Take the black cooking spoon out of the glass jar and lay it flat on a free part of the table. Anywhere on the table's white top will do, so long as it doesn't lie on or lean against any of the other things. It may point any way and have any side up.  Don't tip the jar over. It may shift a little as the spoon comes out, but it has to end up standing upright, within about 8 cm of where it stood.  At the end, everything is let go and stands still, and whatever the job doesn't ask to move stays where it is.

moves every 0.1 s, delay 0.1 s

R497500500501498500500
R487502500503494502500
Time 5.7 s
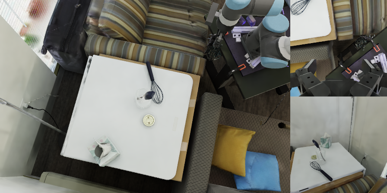C575 R587783393501600499536500593085

R472504498505487503500
R458507495508480505500
R445510491511473506500
R436514484513469507500
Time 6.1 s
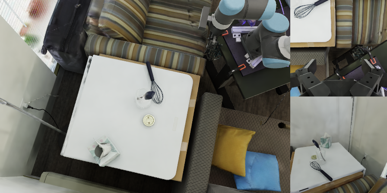C575 R576785392496600506519494598085

R429518475515466508500
R427522465517464508500
R427526456518463508500
R431530446519463508500
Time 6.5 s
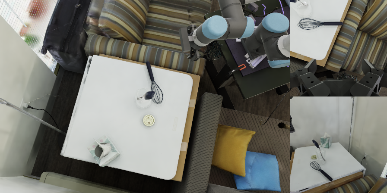C575 R553790384481596519483478596085

R438533439520464508500
R448535434520466508500
R459536434519469508500
R470535436517473507500
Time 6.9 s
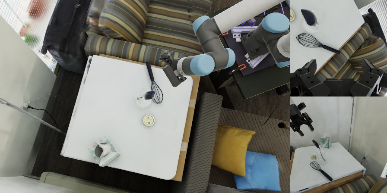C575 R527802360458586529445450567085

R480533442516477506500
R487529450513482505500
R494523463510487504500
R497515477506492503500
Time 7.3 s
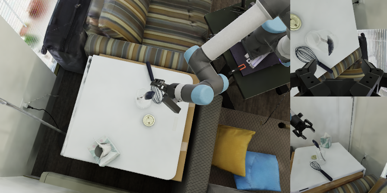C575 R519813340443576530435435539085

R500508490503496501500
R500504498
R501502500
R501502500
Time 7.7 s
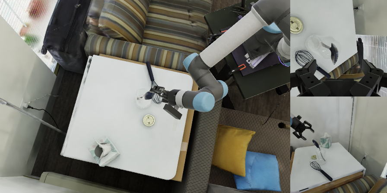C575 R519816336440574530434433534085

R501502500
R501502500
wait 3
R490514505500501500500
R472537516499503501500
R465546521498504501500
R478530515498503501500
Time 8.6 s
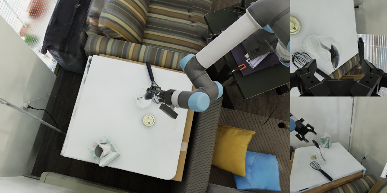C575 R513824339440574531435432535085

R493508504
hold
hold
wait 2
R499499500500500500460
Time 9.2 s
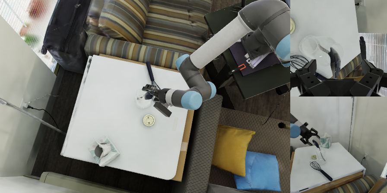C575 R510829341440574531436433537085

R499499500500500500460
R499499500500500500460
R500500500500500500460
R500500501500500500460
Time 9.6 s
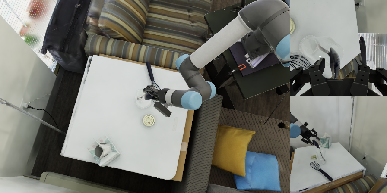C575 R510828341440574531436433537049

R500500501500500500460
R500500500500500500470
R500500500500500500485
R500500500500500500491
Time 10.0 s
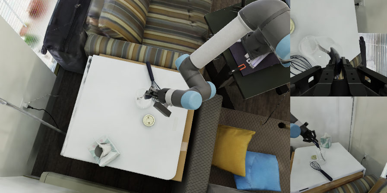C575 R510828341440574531436433537009

R500500500500500500491
R501500500500500500491
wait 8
R501494500
R501488499
R501484499
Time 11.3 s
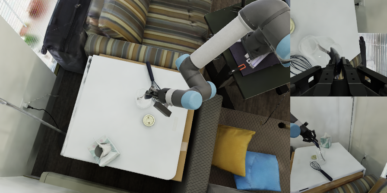C575 R510827341440574531436433537009

R501483499
R501482500
R500482500
R499482500499500500491
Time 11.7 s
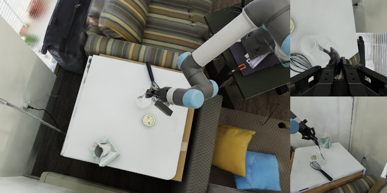C575 R511822341440574531436433537009

R499481500
R499481501
R500481501499501500491
R500482501
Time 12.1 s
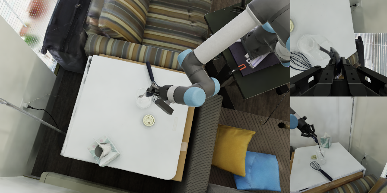C575 R511817341441575531435433537009

R500481500498501499491
R499482500
R499481500
R500482501498500500491
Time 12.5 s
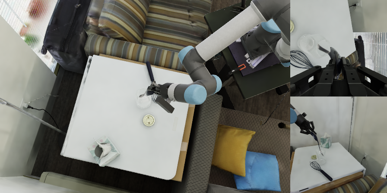C575 R512811341442576530435435539009

R500481501498501499491
R500481501
R500482501498501499491
R500482501
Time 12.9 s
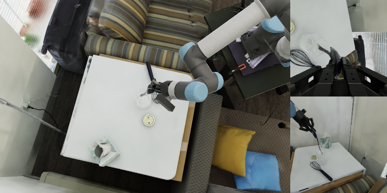C575 R512805341443577529434436540009

R500481501498501499491
R499481502498501499491
R499481502497501499491
R499482503497501499491
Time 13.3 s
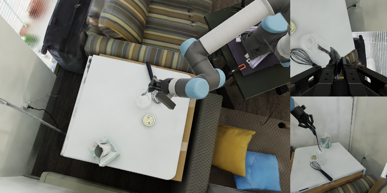C575 R513800342445579528433438542009

R499481502
R499482503498501499491
R498481503498501499491
R498482504497502499491
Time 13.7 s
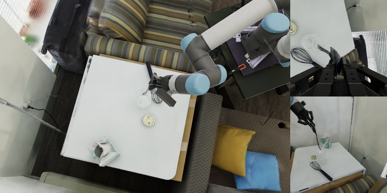C575 R513794342446580526433441544009

R498482504497502499491
R498482504497502499491
R498481504497501498491
R498481504497501498491
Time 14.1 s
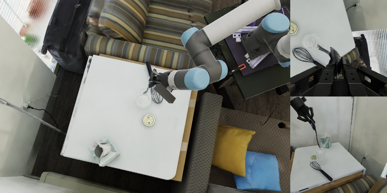C575 R513788344449582525432444548009

R497482505497501498491
R497483505497501499491
R496483505495502498491
R495483505494503496491
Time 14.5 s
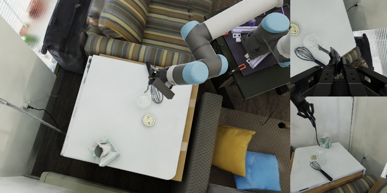C575 R513783345452585522431448551009

R492483505491504493491
R491484504488505492491
R489486503485507490491
R489489502484508488491
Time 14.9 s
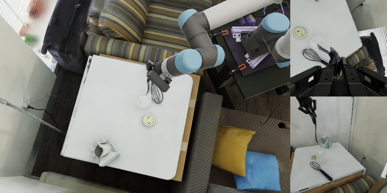C575 R511777347460591513430461560009

R487489502483508487491
R488490502482507487491
R487490503482507488491
R487490503483507488491
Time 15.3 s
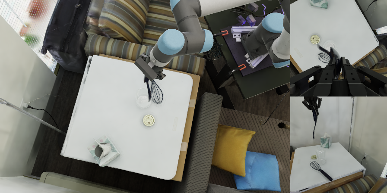C575 R507773347476597496432487572009

R491494502490505492491
R495498501496502496491
R498501500
R497501500
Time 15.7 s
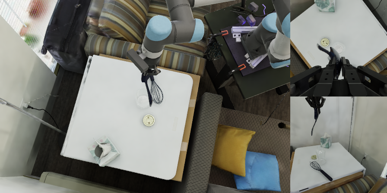C575 R505771348485598485435501576009

R498500500
R498501501
hold
hold
hold
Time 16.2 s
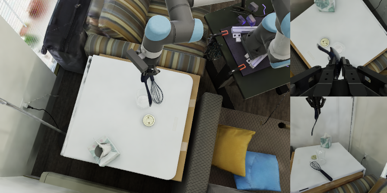C575 R505771348485598485435501576009

hold
R496505499499501499491
R487520497496501496491
R475541495492502492491
R463563494487503487491
R455581494483504483491
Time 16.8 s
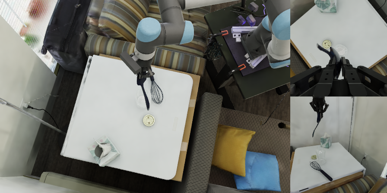C575 R499781346491597479437511577009

R450596497480506481491
R449606501478508480491
R451612506476510480491
R456613510475512480491
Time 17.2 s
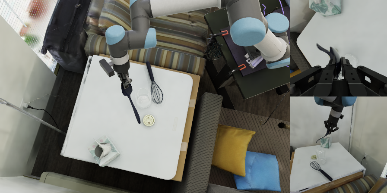C575 R481816346511588455450544574009

R462609515475513481491
R469603518477514483491
R475593519479513485491
R482578518483512488491
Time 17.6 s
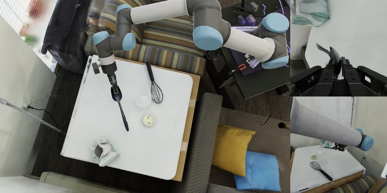C575 R467855351519566428475575562009

R487560516486510491491
R494537510492507495491
R498516505496503498491
R500504501
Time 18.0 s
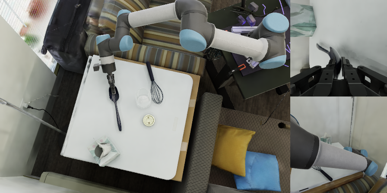C575 R463875356516552416490585551009

hold
hold
hold
R500501500500500499515
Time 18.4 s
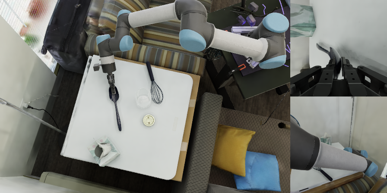C575 R463875356516552416490586551009

R500501500500500500515
R500500500500500500515
R501500500500500500506
hold
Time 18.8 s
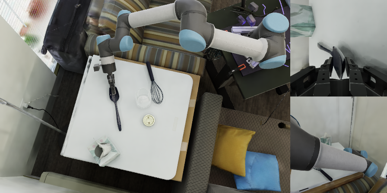C575 R463876356516552416490586551024

hold
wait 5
R498499506
R497498512
R497497516
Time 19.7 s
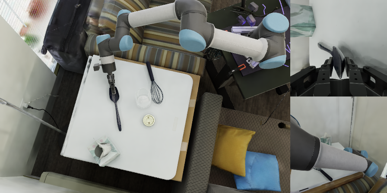C575 R462875357516552416491586551024

R498498515
R498498515
R497495514500500500518
R498493514500500500518
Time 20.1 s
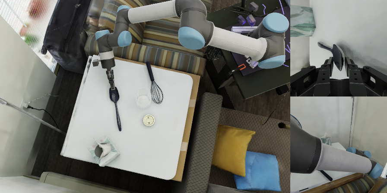C575 R462874363516552416491586551024

R498490512500500500518
R498488511500500500528
R498486509500500500522
R498486508500500500521
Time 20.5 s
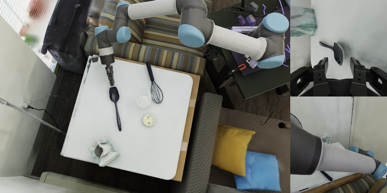C575 R461870367516551416491586551048

R498485507500500500530
R498485506500500500522
R498484506501500501521
R499490503501500501509
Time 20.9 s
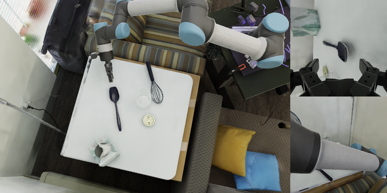C575 R460865369516551416491586551080

R500495502
hold
hold
hold
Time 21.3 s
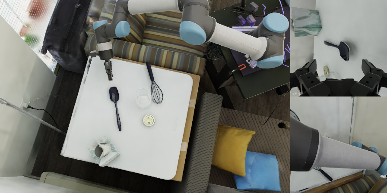C575 R460863370515552416490585551085

hold
hold
hold
hold
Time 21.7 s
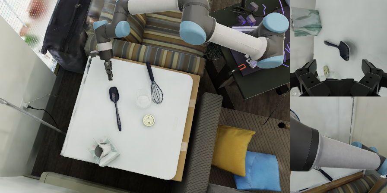C575 R460863370516552416490585551085

hold
hold
hold
hold
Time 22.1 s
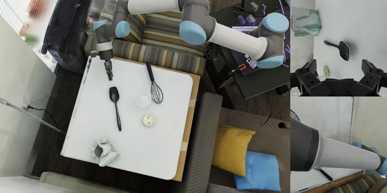C575 R460863370516552416490585551085

hold
hold
hold
hold
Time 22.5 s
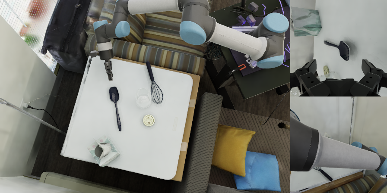C575 R460863370516552416490585551085

done
